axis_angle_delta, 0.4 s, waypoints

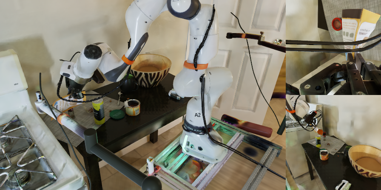R 532 308 218, 60 3 -80, -80 5 -59, 11. Camera -426 849 859, 57 -63 -52, -74 -67 0

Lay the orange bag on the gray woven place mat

position: -0.3 -0.4 -8.9; rotation: 0.97 -0.23 0.00 4.8; gripper: 0.0
